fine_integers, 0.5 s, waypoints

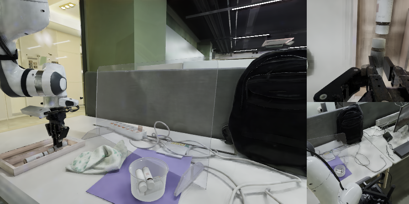R 454 332 44, -2 1 -100, -2 100 1, 20. Camera 83 -337 327, 88 45 -14, 46 -89 1
45449,33165,4375,246,-31224,-216,2046

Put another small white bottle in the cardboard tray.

46272,33836,3481,17,-31390,5,1
